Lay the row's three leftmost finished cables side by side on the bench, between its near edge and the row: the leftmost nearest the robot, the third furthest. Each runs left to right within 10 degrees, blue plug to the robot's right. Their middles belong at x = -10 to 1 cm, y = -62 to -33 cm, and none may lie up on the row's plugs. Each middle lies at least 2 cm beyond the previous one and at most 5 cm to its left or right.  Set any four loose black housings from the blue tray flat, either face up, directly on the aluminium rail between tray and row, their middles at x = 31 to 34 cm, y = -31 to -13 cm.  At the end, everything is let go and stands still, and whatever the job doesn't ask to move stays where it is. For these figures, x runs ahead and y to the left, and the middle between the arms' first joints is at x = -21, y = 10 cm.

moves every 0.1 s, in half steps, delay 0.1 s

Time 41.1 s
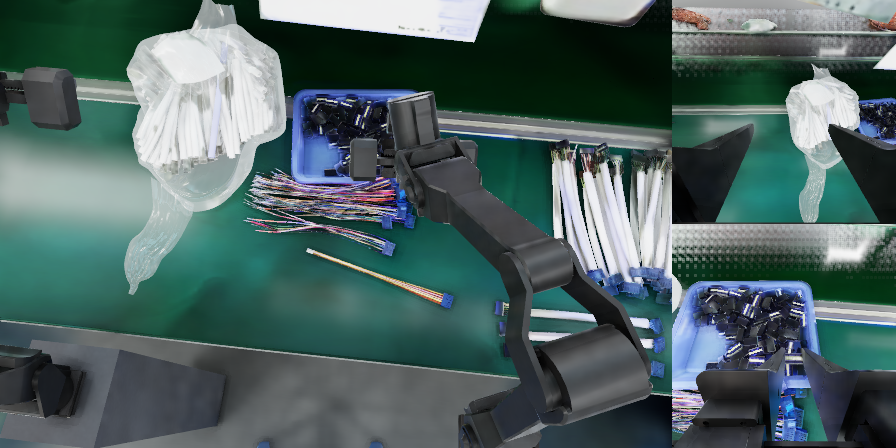C569 R528670347502577564600500498018 L408618342510567574599498488086

R594510563501506502500
R640516580503506500500
R676520583506508498500
R691522570508508497500
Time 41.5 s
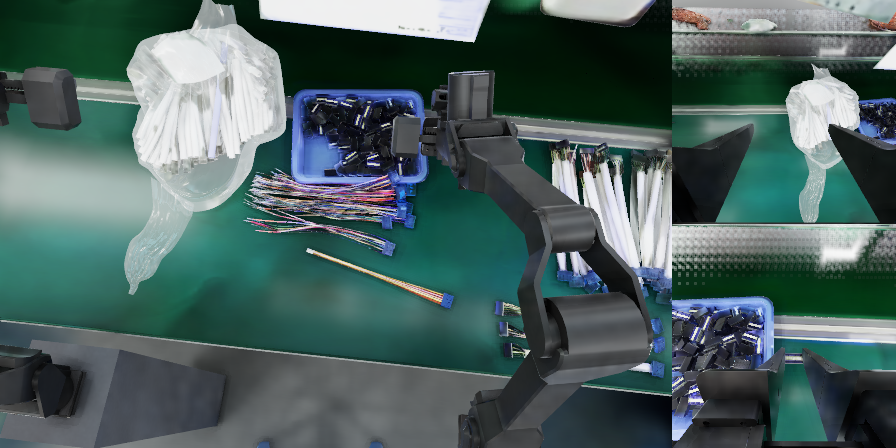C569 R554674362504576565600500493018 L408618342510567574599498488086

R689524549508506497500
R660520528508504497500
R601514512505502496500
R538506506
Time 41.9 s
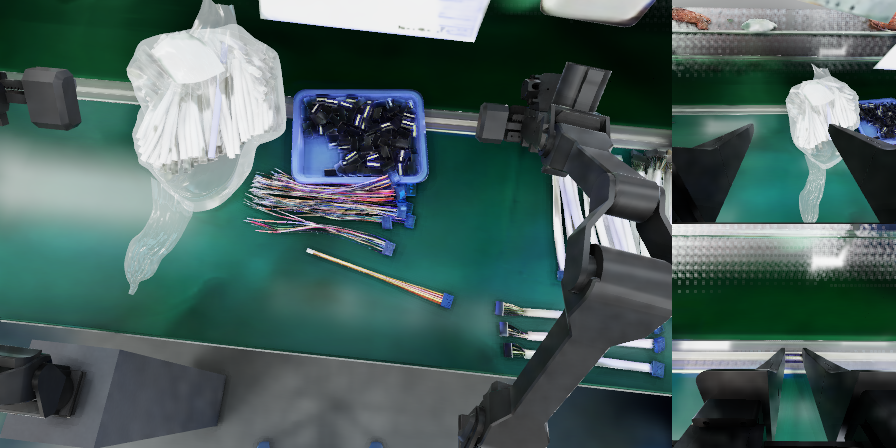C569 R586678368508573568599499489018 L408618342510567574599498488086

R504502502
hold
hold
hold
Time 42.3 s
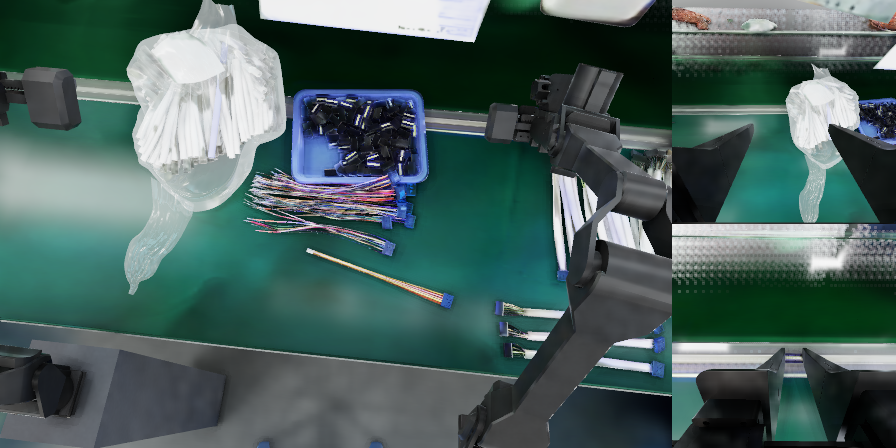C569 R586678368508572568599499489018 L408618342510567574599498488086

hold
R500510503
R501516507
R502514506
R501512504
R500512503
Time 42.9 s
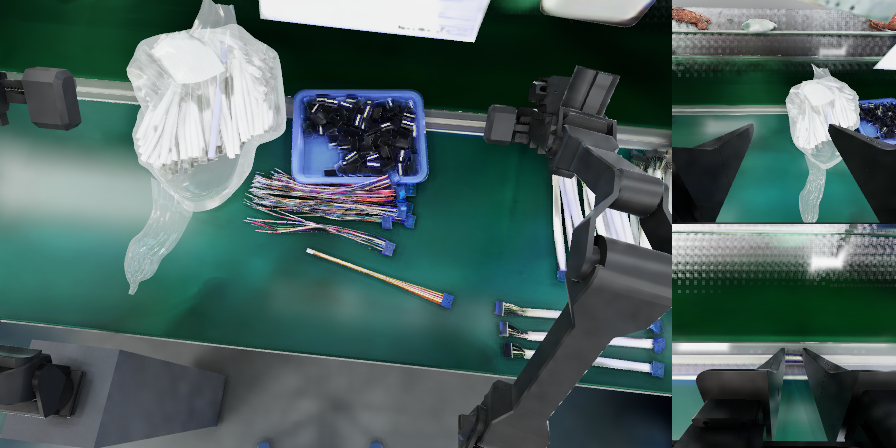C569 R586681369508572568599499489018 L408618342510567574599498488086

R500510500
R499506498500500500514
R500502500500500500510
R500500500500500500505
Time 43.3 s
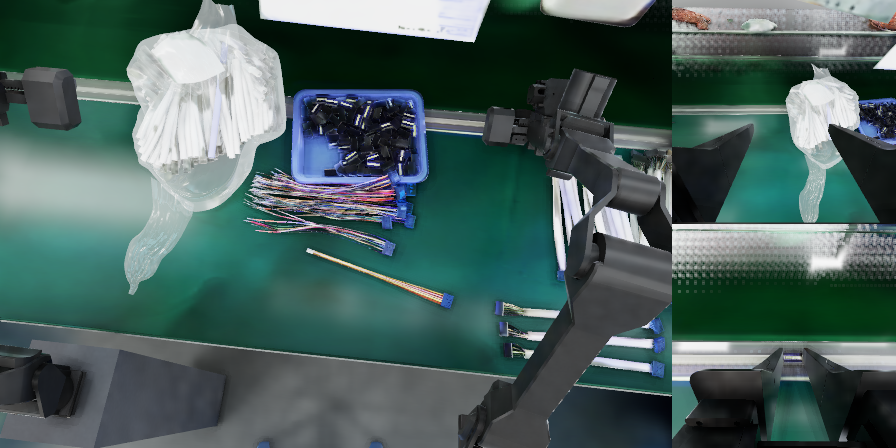C569 R586682369508572569599499489032 L408618342510567574599498488086

hold
hold
hold
hold
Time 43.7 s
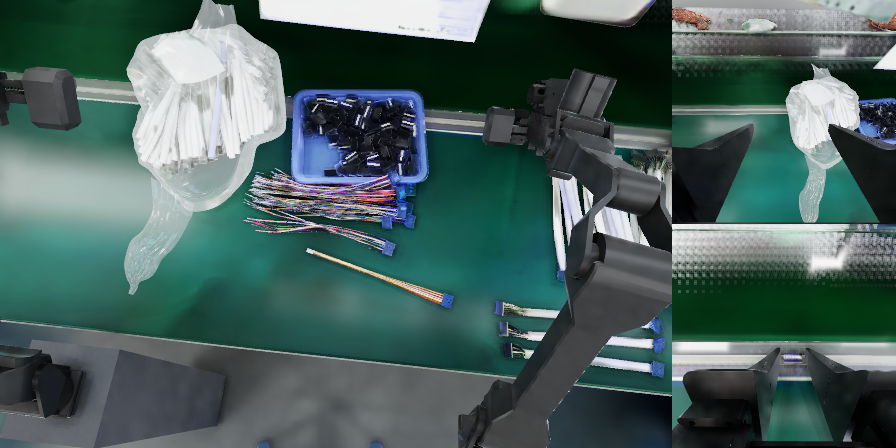C569 R586682369508572569599499489029 L408618342510567574599498488086

hold
R499488496
R499478493
R498472491
R498470491
R498472491
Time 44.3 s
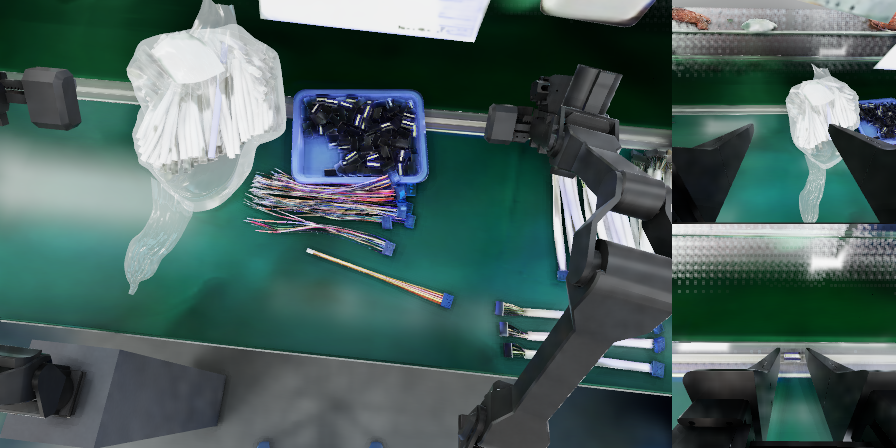C569 R586677368508572569599499489029 L408618342510567574599498488086

R501484494
R499494498
hold
hold
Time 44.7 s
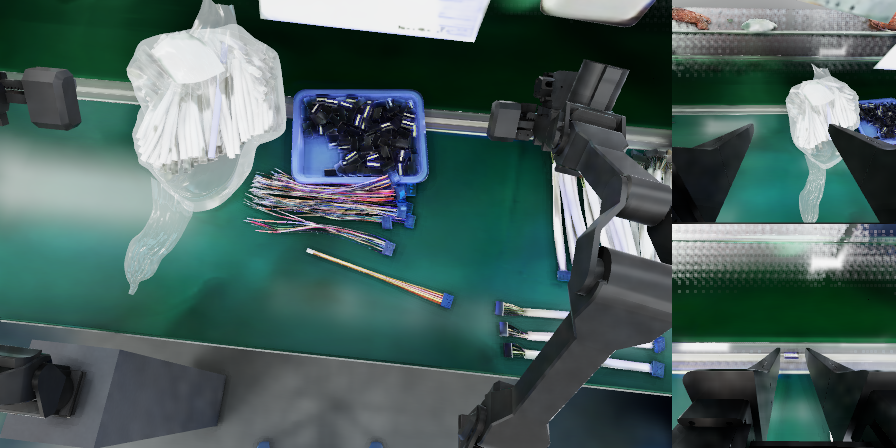C569 R586675367508572568599499489029 L408618342510567574599498488086

hold
R488500502498502501500
R451502509495506504500
R404498515492510503500
R368496510490514503500
R345492501491516502500
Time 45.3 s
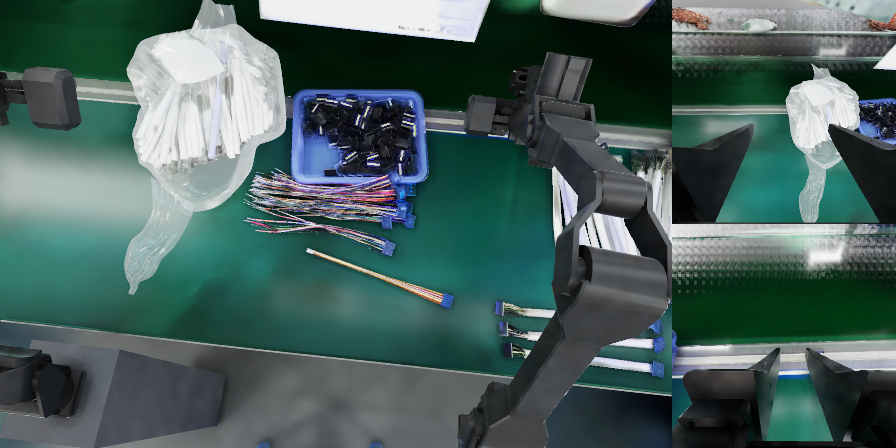C569 R569675369511576564599500484029 L408618342510567574599498488086

R335490488496516498500
R342484478499516496500
R362478471503514495500
R394478472505512496500
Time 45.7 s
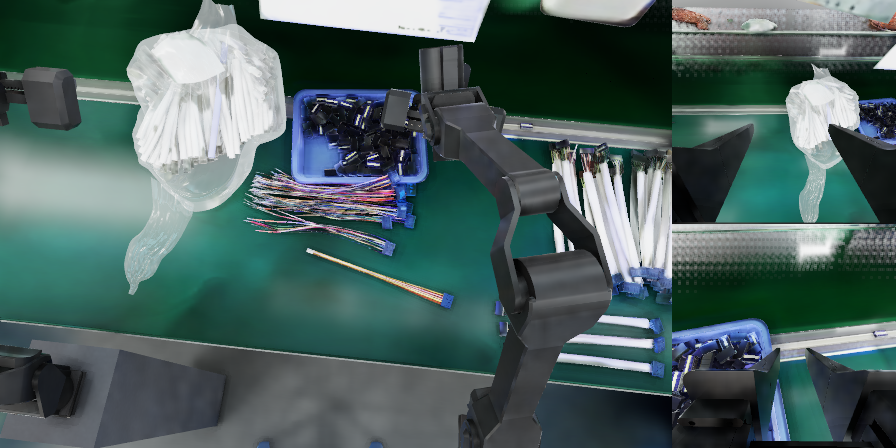C569 R538672366520576561596496474029 L408618342510567574599498488086

R435486480504508499500
R475494491
hold
hold
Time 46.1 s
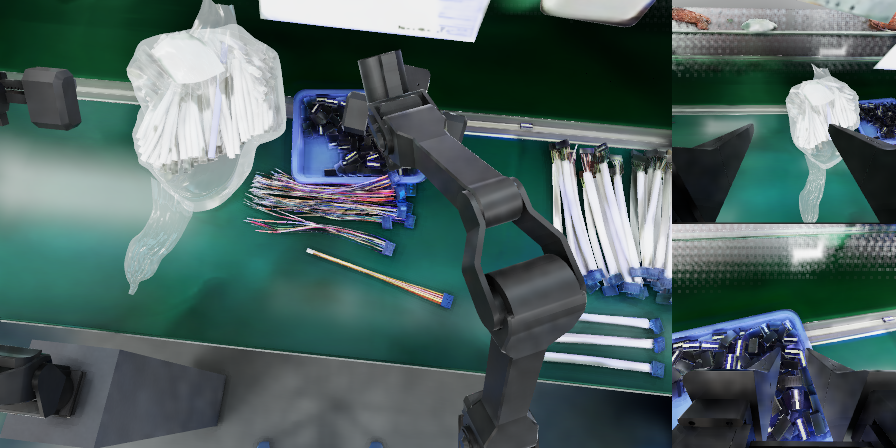C569 R530671363523575562595495470029 L408618342510567574599498488086

hold
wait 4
R504508505
R503514510
R504516512
